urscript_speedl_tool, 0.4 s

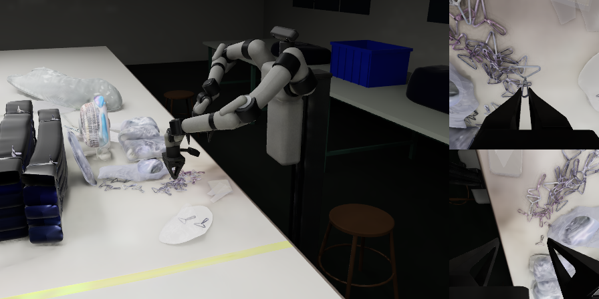R -115 678 1970, 0 100 1, -95 0 -31, 89. L -204 756 1755, 1 100 1, 45 1 -90, 13. Camera 830, 0 34 94, 100 0 0

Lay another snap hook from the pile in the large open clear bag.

speedl(in_tool([0.000, 0.000, 0.000, 0.00, 0.00, 0.00]), a=5) # right
rq_move(3) # right
speedl(in_tool([0.006, 0.106, -0.025, -0.01, 0.00, -1.22]), a=5) # left
rq_move(255) # left
